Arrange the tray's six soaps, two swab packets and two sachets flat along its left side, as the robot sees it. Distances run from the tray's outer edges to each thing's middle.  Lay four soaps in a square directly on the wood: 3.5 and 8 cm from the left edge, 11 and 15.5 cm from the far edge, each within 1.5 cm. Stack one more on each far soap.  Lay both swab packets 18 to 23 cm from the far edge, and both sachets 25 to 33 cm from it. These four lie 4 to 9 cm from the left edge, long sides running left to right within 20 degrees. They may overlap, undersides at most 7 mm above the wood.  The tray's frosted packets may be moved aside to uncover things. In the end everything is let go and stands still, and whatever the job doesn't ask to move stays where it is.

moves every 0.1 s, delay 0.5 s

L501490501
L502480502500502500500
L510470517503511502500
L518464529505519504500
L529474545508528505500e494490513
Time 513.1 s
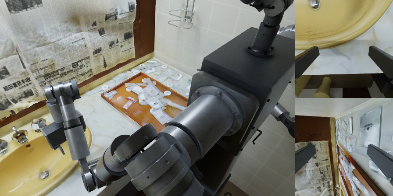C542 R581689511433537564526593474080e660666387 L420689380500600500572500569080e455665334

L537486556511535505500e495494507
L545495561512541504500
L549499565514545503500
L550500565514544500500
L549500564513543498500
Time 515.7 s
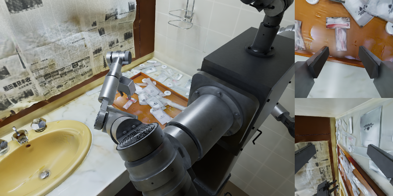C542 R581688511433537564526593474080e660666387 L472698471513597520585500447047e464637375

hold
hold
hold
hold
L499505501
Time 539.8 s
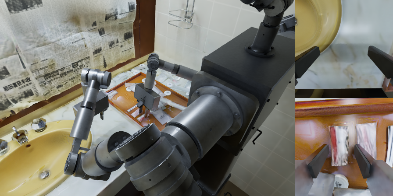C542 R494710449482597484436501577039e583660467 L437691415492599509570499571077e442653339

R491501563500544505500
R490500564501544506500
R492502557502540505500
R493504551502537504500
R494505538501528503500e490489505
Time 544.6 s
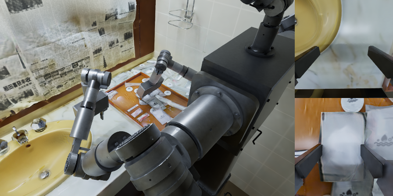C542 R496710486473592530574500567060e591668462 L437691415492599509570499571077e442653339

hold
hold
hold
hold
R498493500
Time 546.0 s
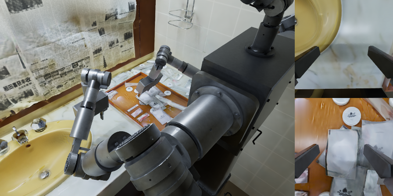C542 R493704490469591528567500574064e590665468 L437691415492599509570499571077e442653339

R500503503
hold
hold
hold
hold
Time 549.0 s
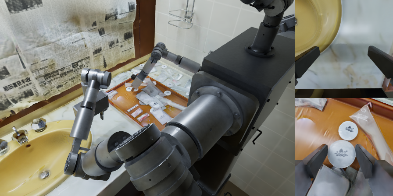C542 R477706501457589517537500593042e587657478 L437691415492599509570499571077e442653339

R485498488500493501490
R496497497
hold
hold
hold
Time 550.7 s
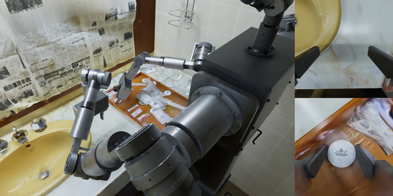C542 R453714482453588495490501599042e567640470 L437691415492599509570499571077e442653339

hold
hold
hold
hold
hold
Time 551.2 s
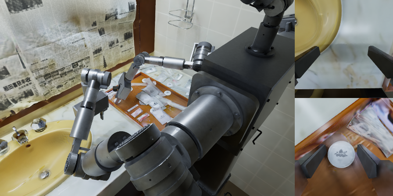C542 R452713482453588495490500599048e567640470 L437691415492599509570499571077e442653339

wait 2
R501492502
R502484504
R505478511500510500500
R509475519500520499500
R516484531500531499506
R522494541500541499506
R526502544500544498500
R525504544500544499500
R520505536500536499500e490490491
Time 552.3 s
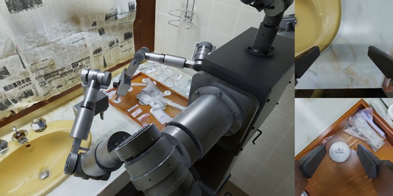C542 R454706484453588500501501600048e568641471 L437691415492599509570499571077e442653339

R516506527499528499500e487486491
R508506512499516500500
R501503503500504500500
R500502499
hold
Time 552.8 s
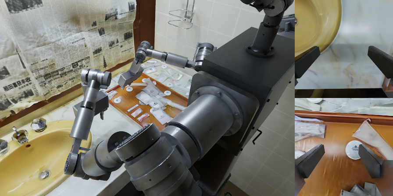C542 R467705507469590531571500571053e570643473 L437691415492599509570499571077e442653339

hold
hold
R500505499
R500510498
R500515498
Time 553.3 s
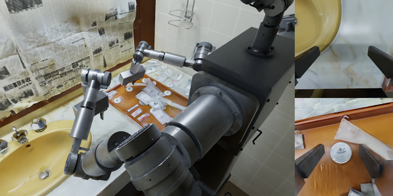C542 R470708512477590536584500555053e567640471 L437691415492599509570499571077e442653339

R500516499
R501512499
R501508499
R500504499500500499480
R500501500500500499480
R500499499500500500491
R500500499500500500492
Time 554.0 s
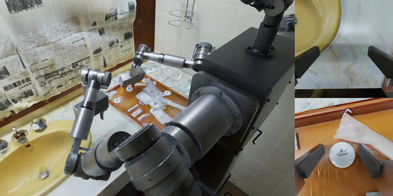C542 R470713511476590536584500555053e567640469 L437691415492599509570499571077e442653339

R500501500500500500492
hold
hold
hold
hold
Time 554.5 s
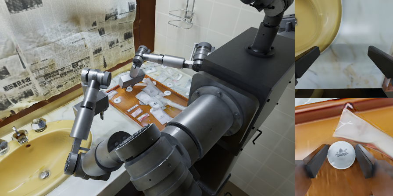C542 R470714511476590536584500555042e566639469 L437691415492599509570499571077e442653339

R500491501
R501483503
R497477496500491501490
R494475488500483500490
R492485482500472500490
R489493478500462501490
R490502475499457500490
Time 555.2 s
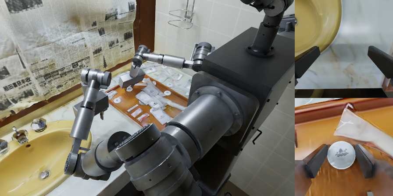C542 R470712511477590536584500555042e567640469 L437691415492599509570499571077e442653339

R489505474499454500490
R489506476499458500490
R490506478500462500490e488483500
R492503484500472500490e487482497
R495503487499482500490
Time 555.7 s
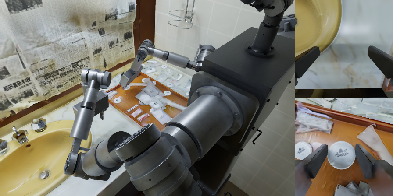C542 R464704499460590516536500593042e571644473 L437691415492599509570499571077e442653339

R497500494500491500490
R499499499
hold
hold
hold
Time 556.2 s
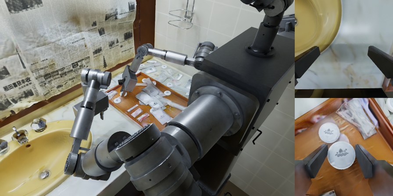C542 R461707489459591490477500597042e570640475 L437691415492599509570499571077e442653339

R500505500
R501510501
R502513501
R501515500
R498510498
R495504496
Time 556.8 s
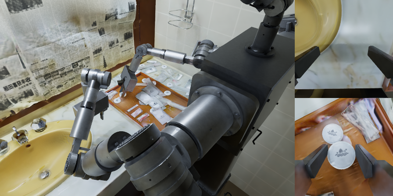C542 R460708489459591488472500596042e568638475 L437691415492599509570499571077e442653339

R494501496
R496500496
R498500498500500500514
R499499499500500500506
hold
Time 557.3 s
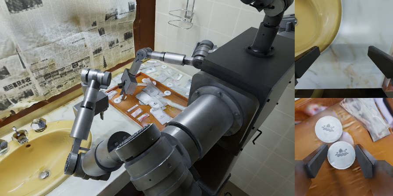C542 R460714489459591488472501596042e567637474 L437691415492599509570499571077e442653339

hold
hold
hold
hold
hold
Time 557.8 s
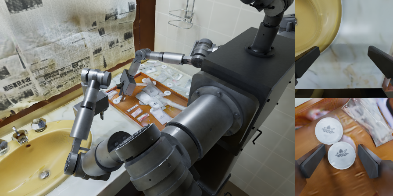C542 R459714487459591488472501596049e566635473 L437691415492599509570499571077e442653339

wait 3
R502493502
R503486503
R508479513500509500500
R515474524500518499500
R528486541501529498494
R537497554501538498494
R546504562500542497500
R549503565499545497500
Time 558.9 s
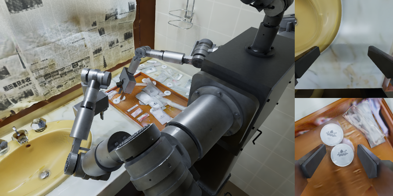C542 R459708488459590488475501597048e567637474 L437691415492599509570499571077e442653339

R546502562499543497500e510506506
R542503558499540497500e503499505
R532505542498532499500
R523506532499523499500
R513506518499512499500
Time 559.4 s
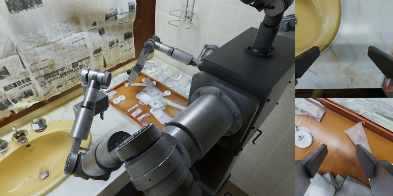C542 R476703513464592514539501592044e578647481 L437691415492599509570499571077e442653339

R504503505
R501502501
hold
hold
hold
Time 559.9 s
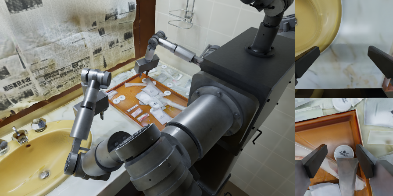C542 R495706537483594529585499552044e581648484 L437691415492599509570499571077e442653339

R500504499500501500464
R499508497500501500464
R499511497500500500483
R500512498
R500511498
R500508499
R498505500
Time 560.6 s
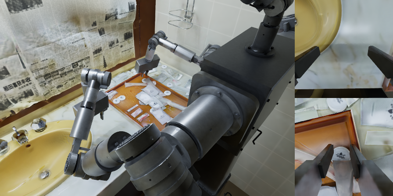C542 R495707538482594530586500552010e581648484 L437691415492599509570499571077e442653339

R497503501
R495502501
R494502501e492494495
R496500500e494496495
R498501497
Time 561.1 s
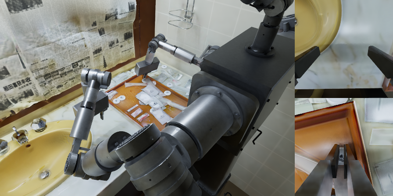C542 R495712537482594529586500552006e581648484 L437691415492599509570499571077e442653339

hold
hold
hold
R497500500
R494500500
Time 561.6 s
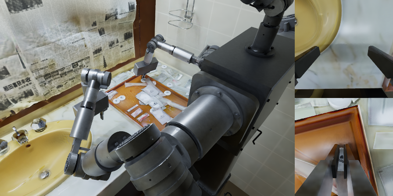C542 R492712538482594530586500551006e578646483 L437691415492599509570499571077e442653339

R491500500
R488500500
R488500500
R488499500
R491499500
R494499499
R497496499
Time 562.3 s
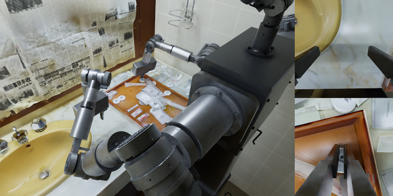C542 R489712539482594530586500552006e576643483 L437691415492599509570499571077e442653339

R499492499
R501490499
R502490499
R505493497500500500540
R507495494500500500540
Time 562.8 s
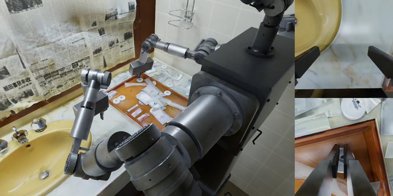C542 R485712539482594530586500552006e572636483 L437691415492599509570499571077e442653339

R507499495500500500534e504512491
R505501497500500500514e502509492
R501502495
R500501498
hold
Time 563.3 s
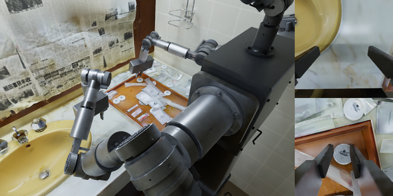C542 R486707537482594529585500552035e572638482 L437691415492599509570499571077e442653339

hold
hold
hold
R498505499
R496510498
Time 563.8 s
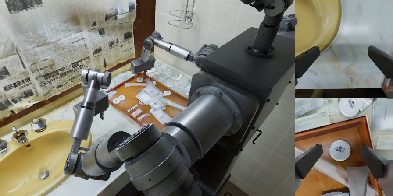C542 R488707536482594530586500552059e574641480 L437691415492599509570499571077e442653339

R497513498
R498515499
R500511499
R500506500
R500503500500501500474
R500501500500501500474
R500500500500500500490
R500500500500500500491
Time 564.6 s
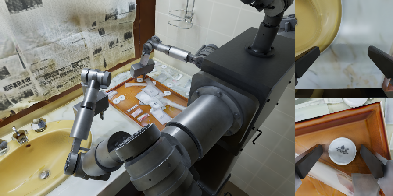C542 R487714535483594529586500552059e573641480 L437691415492599509570499571077e442653339

R500500500500500500491
hold
hold
hold
hold
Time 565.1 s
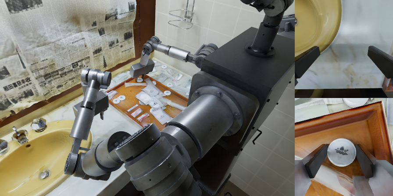C542 R487714536482594530586500551043e573641480 L437691415492599509570499571077e442653339

R500491500
R500483501
R495476490500494501490
R491473478500489500490
R484485462500481500490
R478493448500473501490
R475499435500469500490
R473502430500466500490
R471503426499465500490
R473504429500466500490
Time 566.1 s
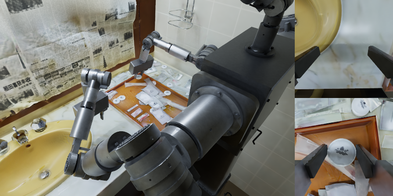C542 R484704529479594527579500562043e573642478 L437691415492599509570499571077e442653339

R475504436500469500490
R477506441500472500490
R484504458500480500490
R490503471499488500490
R494501487500494500490
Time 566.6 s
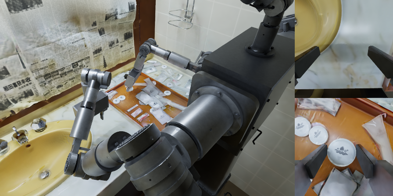C542 R470704495467594510528500596043e571646468 L437691415492599509570499571077e442653339

R498500496
hold
hold
hold
R502505504
